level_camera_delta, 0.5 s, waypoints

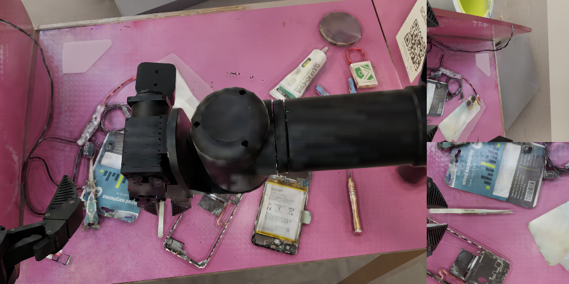R -73 709 223, -6 100 1, 100 6 -1, 19. L -218 514 197, 3 58 81, 100 1 -4, 108. Camera 773, 0 91 42, 100 0 0

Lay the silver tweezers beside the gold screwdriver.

R492513500500500500501
